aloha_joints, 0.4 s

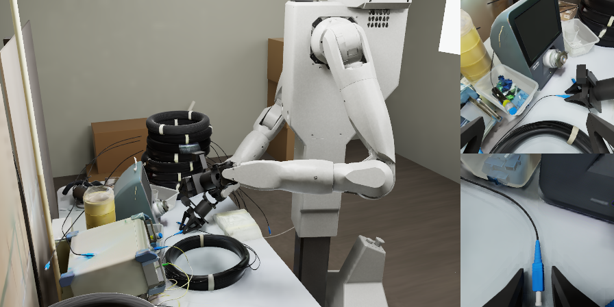R joints -15 -20 60 64 -38 -4 -14, 534 2 14, 70 37 -61, 46 -89 -1, 25. L joints -15 31 -7 -108 7 19 37, 492 186 287, 60 -64 -48, -76 -65 -7, 89. Torso joints -100. Base. Camera 446 1632 935, -6 -94 -34, -100 6 0
[-0.257, 0.547, -0.116, -1.893, 0.129, 0.338, 0.637, 0.99, -0.264, -0.350, 1.051, 1.115, -0.659, -0.064, -0.237, 0.28, -0.100, 0.000, 0.000, 0.000]

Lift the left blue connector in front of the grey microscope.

[-0.257, 0.547, -0.116, -1.893, 0.129, 0.338, 0.637, 0.99, -0.265, -0.349, 1.051, 1.115, -0.659, -0.065, -0.237, 0.26, -0.100, 0.000, 0.000, 0.000]
